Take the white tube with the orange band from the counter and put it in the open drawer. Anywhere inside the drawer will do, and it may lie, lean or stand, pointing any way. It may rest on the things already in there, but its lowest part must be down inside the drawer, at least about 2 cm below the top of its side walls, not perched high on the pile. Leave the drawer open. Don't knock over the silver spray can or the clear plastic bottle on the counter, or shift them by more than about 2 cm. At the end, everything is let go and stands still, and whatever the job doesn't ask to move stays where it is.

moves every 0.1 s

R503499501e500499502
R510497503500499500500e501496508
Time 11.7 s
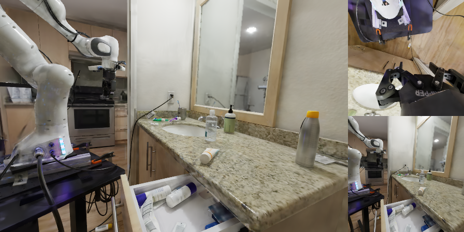C508 R398510485491600504431491571088e346416382

R523494507501498500500e504492518
R541490511501496499500e507486531
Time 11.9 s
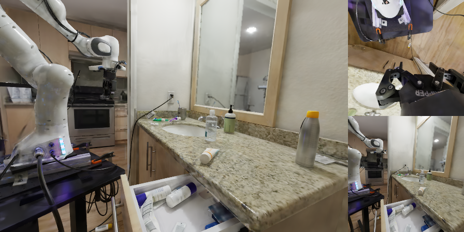C508 R399510485491600505430490571088e346416382

R560487514501495499500e514481545
R579486515500494499500e523476557
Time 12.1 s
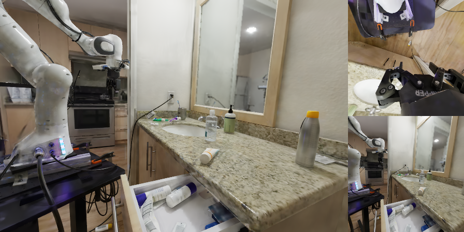C508 R407508487493599507429490569088e346414387

R596488513500492499500e535474567
R613491507499491499500e548475572
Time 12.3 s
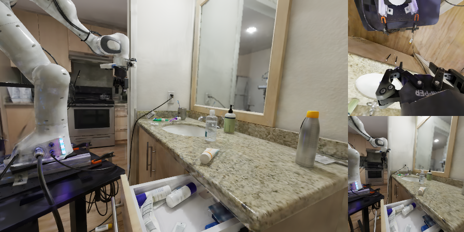C508 R420505488494599508426490567088e348411394

R627496498499491499500e561478574
R640502486498490499500e574484572
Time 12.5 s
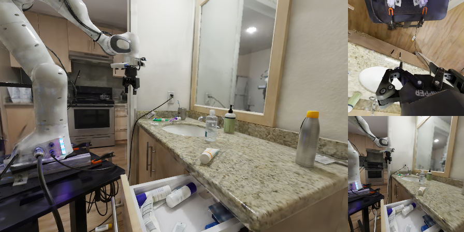C508 R437504487495599509424490564088e354408403

R605504489498492500500e562490553
R610509478498492500500e570496547
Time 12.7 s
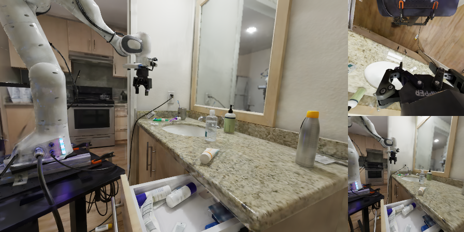C508 R453505484495599509422490562088e363407411

R619514464498491499500e576503540
R637518441498490497500e586510534
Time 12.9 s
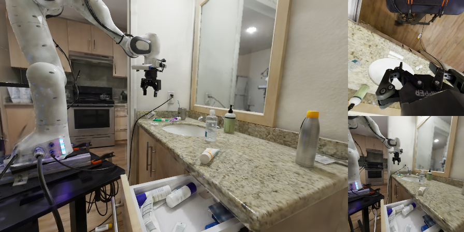C508 R469507478496600509420491559088e372407416

R607516450498492498500e570510525
R609523435497492498500e576516518
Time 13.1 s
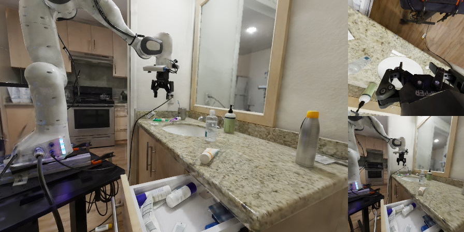C508 R485510468496600509418492557088e382408419

R608529422496491498500e579523510
R584521440497492498500e562519505
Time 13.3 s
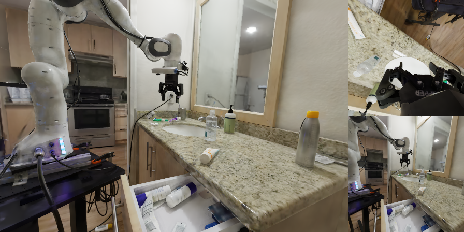C508 R499513457497600507416494554088e391410420

R587527422498492498500e568526496
R586533409498492498500e570531488
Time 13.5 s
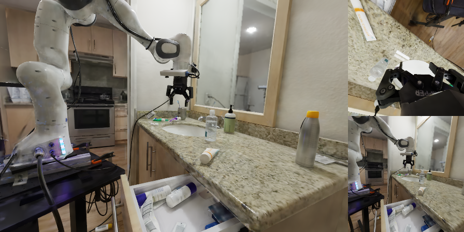C508 R510518445498600506415495552088e399413419

R587539391497491498500e572537480
R566531416497493499500e557531483
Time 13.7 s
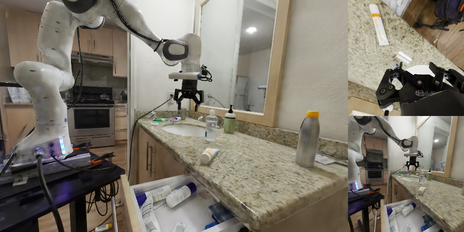C508 R518521434498600506413496550088e406416418

R559534414497493499500e554534479
R551534415497492499500e548535476
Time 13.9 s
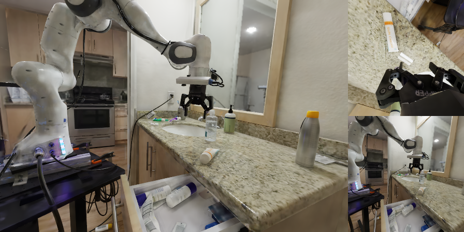C508 R527528417498600505412496547088e415421413

R546533409497492498500e544536473
R539532410497493499500e539535472
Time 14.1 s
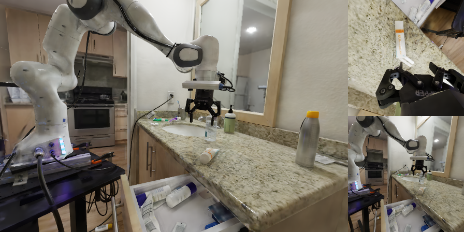C508 R532533403499600504411497545088e420425410

R531527424497494499500e532531475
R524519448497495499500e523524483
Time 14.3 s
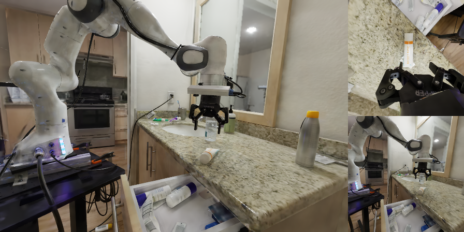C508 R535538391498600503410497543088e424429406

R518509473497496499500e515516491
R514501490498497499500
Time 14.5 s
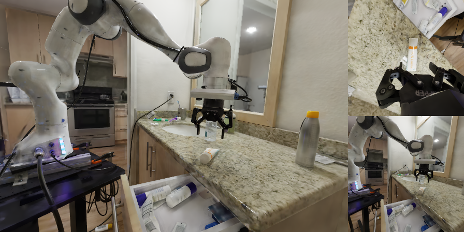C508 R536540387498600503409497542088e426431404

R511497497498497499500
R509496498
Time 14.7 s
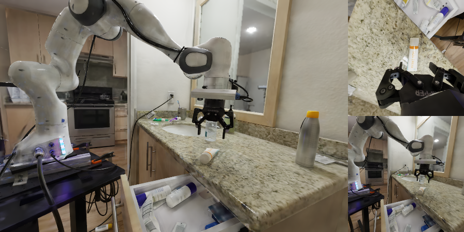C508 R537540387499600503409498542088e426432404

R508497498
R507497497
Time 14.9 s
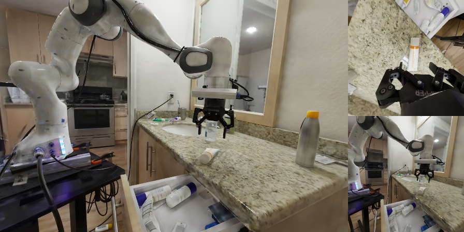C508 R538540387499600502409498541088e426432404

R506498498
R504500499
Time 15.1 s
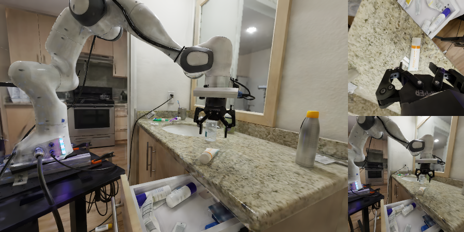C508 R539539387500600501409499541088e427432404

R501501499
hold
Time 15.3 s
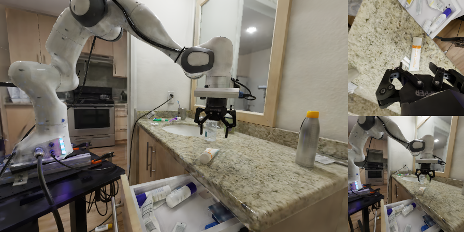C508 R539539387500600501408499540088e427433404

hold
R498499500
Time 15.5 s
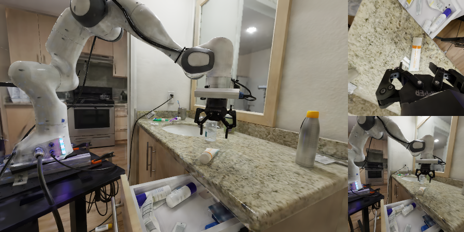C508 R539540387499600501408499540088e427433404

R498498500
R499499500
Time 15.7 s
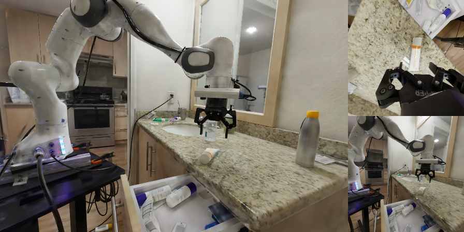C508 R539540387499600501408499540088e427433404

hold
hold
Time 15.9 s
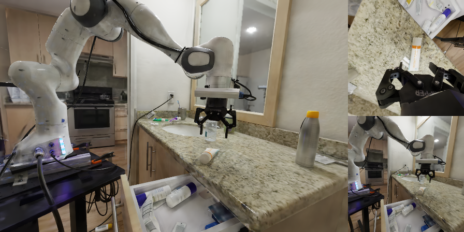C508 R539539387499600501408499540088e427433404

R495506496500501500480
R492512492500501500480
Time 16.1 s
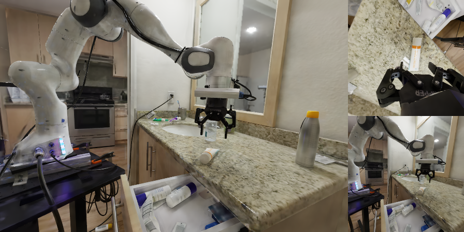C508 R539540387499600501408499540080e427433404

R487523487500502500483
R484532483500502500493
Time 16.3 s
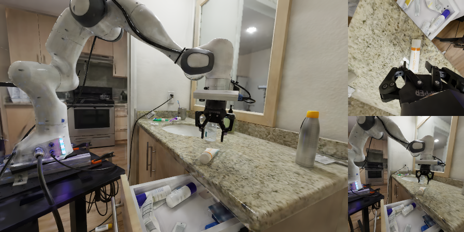C508 R537542385498600501409497541067e428433403

R486538483
R488540486
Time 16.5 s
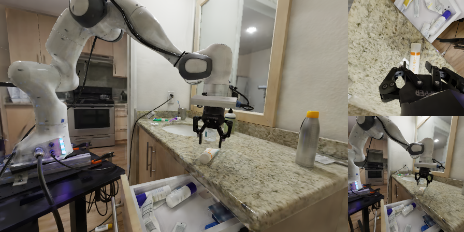C508 R535548382497600501409497542067e428434402

R492534491
R495527495
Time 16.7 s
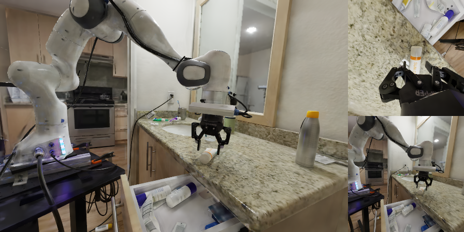C508 R534553381497600501409496542068e429435401

R498516497500501497460
R499508498500501497460
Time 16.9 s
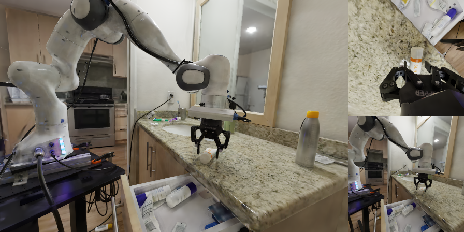C508 R534555381497600501409497542060e430436401

R499503498500501497460
R499501498500501497460
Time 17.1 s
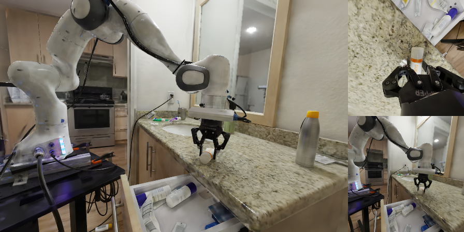C508 R534556381497600501409497542042e430436401

R499501499500501498460
R497501499500501498462
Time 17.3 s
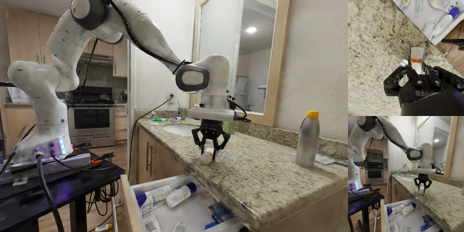C508 R534556381499600501409498542038e430436401

R496501500500500499463
R496501500500500499463
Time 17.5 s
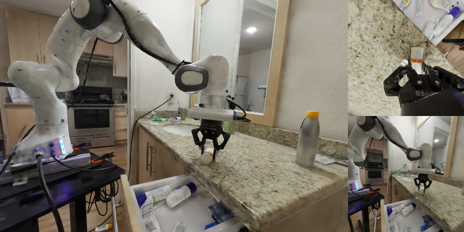C508 R535556381499600501409499542038e430436401

R495492498500501500490
R493483497
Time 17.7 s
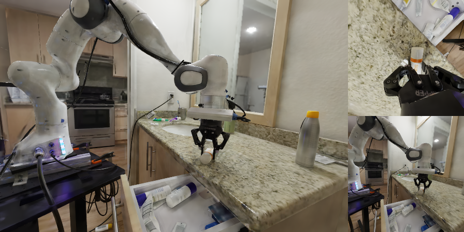C508 R534555380500600501409499542038e429435401

R489474491499508502490
R486465488497514504490
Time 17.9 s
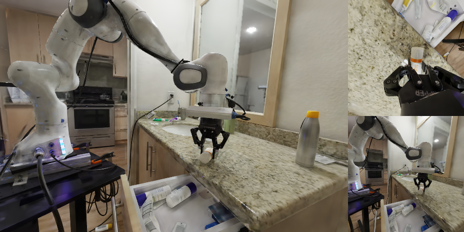C508 R533553378499600500410499544038e428434401

R480459484496520505490
R477456482496522506490
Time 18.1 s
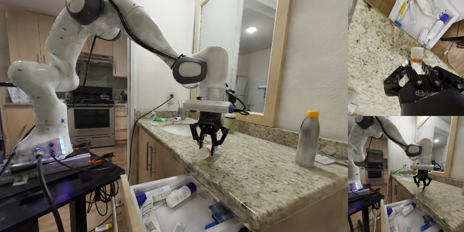C508 R531549375497600499415498552038e426432402

R482466488496516505490
R487477495497510504490
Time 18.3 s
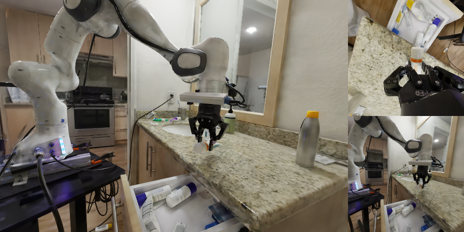C508 R528544373496600498419498559038e424430402

R493488500498506503490
R495494503498504502490
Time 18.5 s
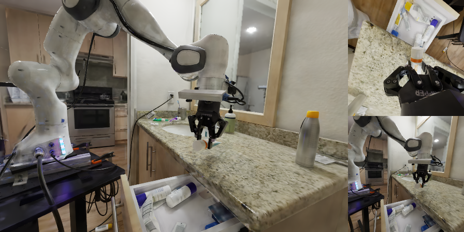C508 R527543372495600498420497560038e424429402

R497495503498503502490
R498494502498502502490
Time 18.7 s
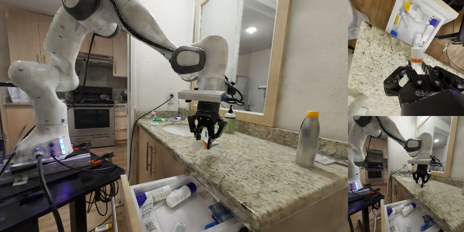C508 R527543373495600498421497561038e424429402

R498493501
R499494500
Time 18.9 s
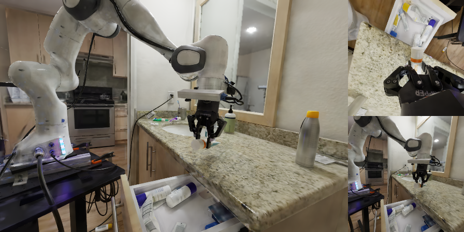C508 R527542373494600497421497562038e423429403

R500495499
R501498498
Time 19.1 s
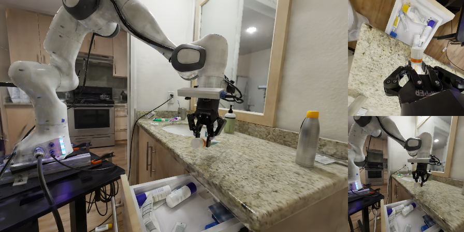C508 R526541373493600497422497562038e423429403

R502500498
R502501499
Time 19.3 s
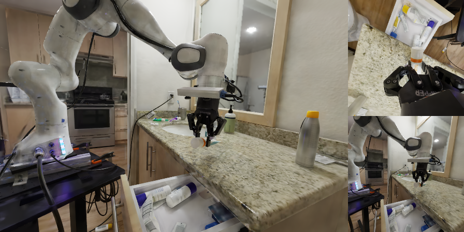C508 R526541373493600496422497562038e423428403

R502501500
R502501500
R502501500
R502502500
R502502500
R502502500
R502502500
R502502500
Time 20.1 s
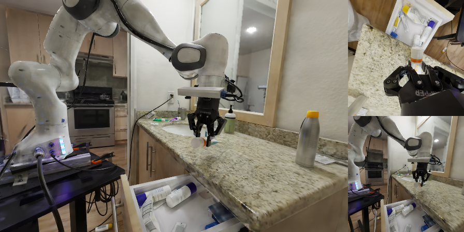C508 R526541373493600496422497562038e423429403

R501502500
hold
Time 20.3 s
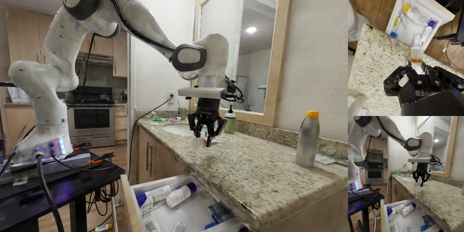C508 R527541373493600496422497562038e423429403

hold
hold
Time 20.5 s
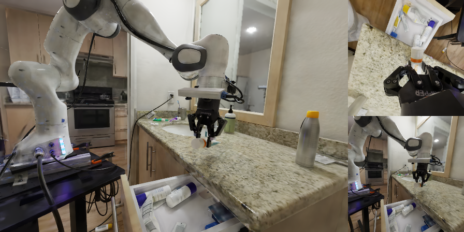C508 R527542373493600496422497562038e423429403

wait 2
R493499494
R486499488500501500490
R476499478499505501490
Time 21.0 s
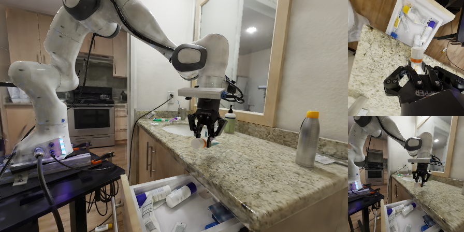C508 R527541372493600496422497562038e423429403

R467498471498508502490
R459497467498511502490
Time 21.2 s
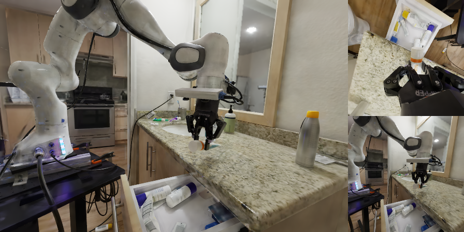C508 R523542367491600496424496565038e423429402

R456495468497514502490
R454494470497515502490
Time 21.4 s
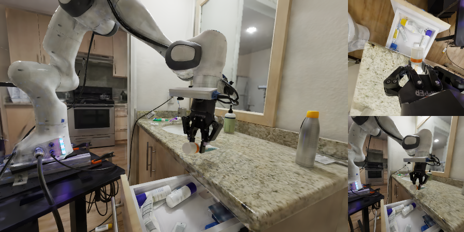C508 R518542361490599495429496570038e421427401

R454493472496516502490
R454494473497516502490
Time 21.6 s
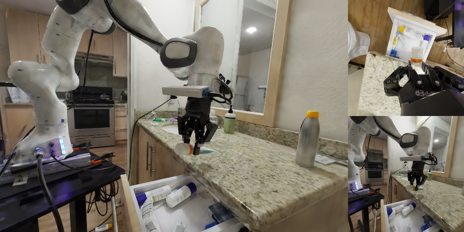C508 R513542356488599493434497575038e419426400

R454494473497517503490
R454496473497517503490
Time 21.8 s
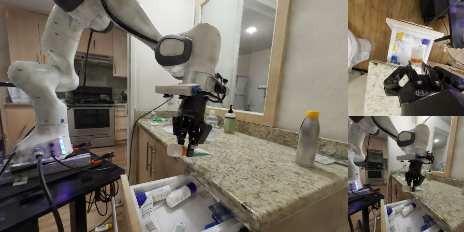C508 R508542351485599493440497580038e418425400

R454497472496517503490
R457506475497516502490
